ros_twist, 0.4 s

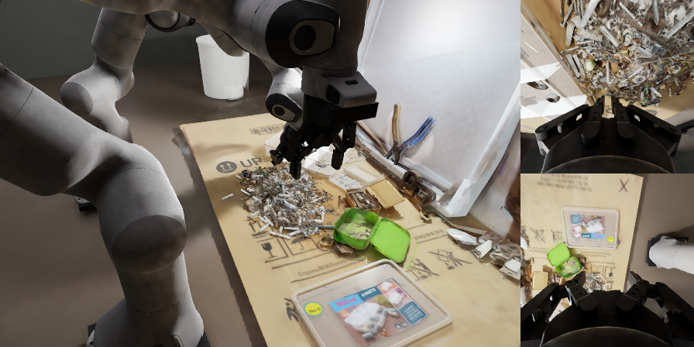R 329 -303 302, -3 1 -100, -100 1 3, 85. L 509 167 39, -13 49 -86, -97 -25 1, 15. Camera -20 -766 647, 38 76 -53, 90 -44 0

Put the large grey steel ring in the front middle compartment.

right_twist: {linear: {x: 0.000, y: 0.000, z: 0.000}, angular: {x: 0.00, y: 0.00, z: 0.00}}
right_gripper: {position: 0.085}
left_twist: {linear: {x: -0.002, y: 0.001, z: -0.016}, angular: {x: 0.00, y: 0.00, z: 0.00}}
left_gripper: {position: 0.014}
